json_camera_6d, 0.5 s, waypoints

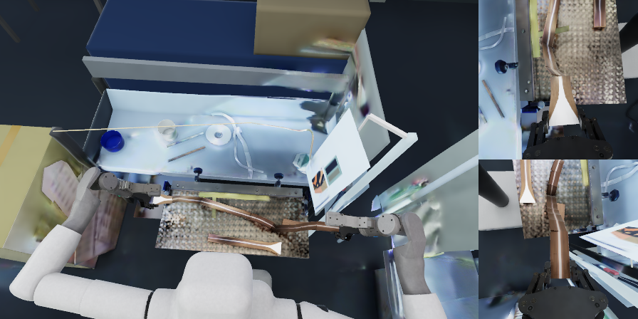R 346 245 997, -36 24 90, 13 -95 30, 32. L -338 161 1125, 46 34 82, -6 93 -36, 48. Camera 1229, 1 -46 -89
{"right": {"position": [0.346, 0.245, 0.997], "rotation": [-0.924, -0.226, -0.309, 0.131, -0.945, 0.298], "gripper": 0.032}, "left": {"position": [-0.338, 0.161, 1.125], "rotation": [0.886, -0.119, -0.449, -0.056, 0.932, -0.357], "gripper": 0.048}}

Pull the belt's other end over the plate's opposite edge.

{"right": {"position": [0.403, 0.249, 0.984], "rotation": [-0.950, -0.218, -0.225, 0.143, -0.941, 0.306], "gripper": 0.020}, "left": {"position": [-0.345, 0.166, 1.130], "rotation": [0.886, -0.120, -0.448, -0.056, 0.931, -0.361], "gripper": 0.036}}
